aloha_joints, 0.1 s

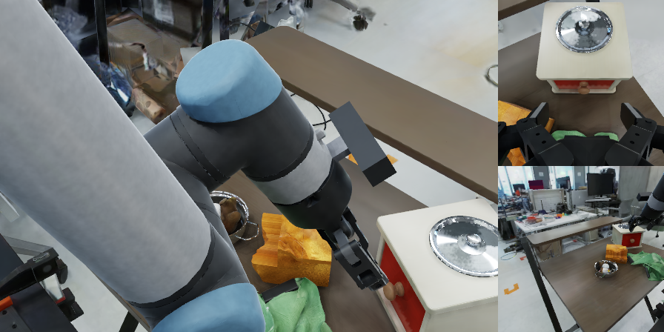R joints -200 -55 121 -188 -93 5, 620 -103 140, 47 -24 -85, -45 -90 0, 85. Camera 234 -366 634, 50 59 -64, 77 -64 0
[-3.498, -0.967, 2.116, -3.278, -1.626, 0.089, 1.00]

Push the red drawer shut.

done
